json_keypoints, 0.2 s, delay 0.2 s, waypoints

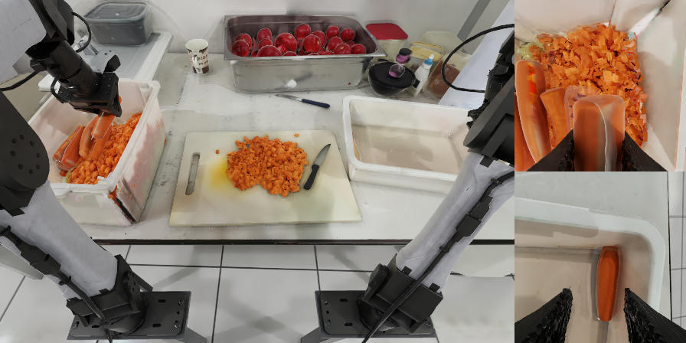R 317 -550 123, -21 -35 -91, -98 9 19, 45. L 376 318 186, 31 -2 -95, -3 -100 1, 28. Camera -82 -2 562, 61 -1 -79, -1 -100 1
{"right": {"points": [342.7, -508.0, 232.2, 349.1, -552.8, 116.4, 285.2, -546.6, 128.9]}, "left": {"points": [338.5, 320.9, 299.9, 375.4, 294.3, 186.2, 377.0, 342.6, 185.7]}}

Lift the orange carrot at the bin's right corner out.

{"right": {"points": [335.8, -518.1, 208.0, 326.8, -562.0, 91.8, 264.5, -552.0, 111.7]}, "left": {"points": [340.2, 321.2, 300.4, 375.9, 308.5, 186.1, 376.6, 328.5, 185.9]}}
